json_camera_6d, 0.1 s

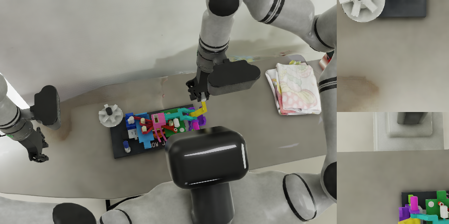R 88 -41 742, 0 47 88, -98 20 -10, 14. L -340 107 781, 0 48 88, 22 86 -47, 32. Camera 870, 0 -48 -88
{"right": {"position": [0.088, -0.041, 0.742], "rotation": [0.222, 0.858, -0.462, -0.975, 0.196, -0.104], "gripper": 0.014}, "left": {"position": [-0.340, 0.107, 0.781], "rotation": [0.976, -0.191, 0.105, 0.218, 0.857, -0.467], "gripper": 0.032}}

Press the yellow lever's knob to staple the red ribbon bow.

{"right": {"position": [0.104, -0.044, 0.745], "rotation": [0.218, 0.860, -0.461, -0.976, 0.194, -0.101], "gripper": 0.000}, "left": {"position": [-0.340, 0.107, 0.781], "rotation": [0.976, -0.192, 0.104, 0.218, 0.857, -0.467], "gripper": 0.032}}
